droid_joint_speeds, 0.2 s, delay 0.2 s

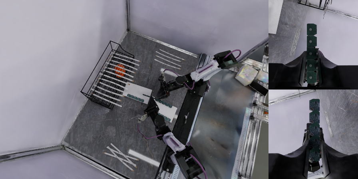R joints 44 78 23 42 2 99, 265 -11 176, 73 65 -22, -26 -2 -96, 23. L joints -39 84 24 49 2 -99, 292 20 168, 74 -64 -21, 27 0 96, 23. Camera 305 291 1142, 12 -28 -95, -91 -42 1

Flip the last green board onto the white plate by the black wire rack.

[0.00, -0.02, 0.01, -0.03, 0.00, 0.00, 1.00, 0.00, -0.03, 0.00, -0.07, 0.00, -0.01, 0.38]
